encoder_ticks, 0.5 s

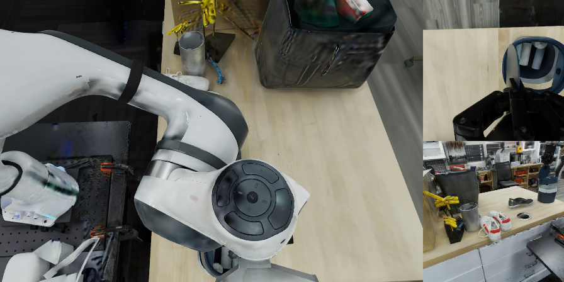R joints 2 5 -22 -117 6 129 -113, 567 -200 276, 15 -1 -99, -99 4 -15, 4. Camera 481 -261 845, 2 46 -89, 100 -6 -1
2066,2109,1793,716,2118,3516,763,4

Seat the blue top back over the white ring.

2070,2131,1795,693,2121,3561,769,0
